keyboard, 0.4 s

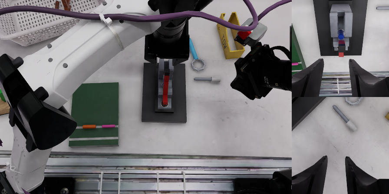R 217 555 257, -49 72 49, 71 1 70, 26. L 40 510 290, 3 95 30, 100 -2 -3, 38. Camera 690, -1 93 36, 100 1 0

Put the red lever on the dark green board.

R> r1 x1 L> d7 f8 s5 x1
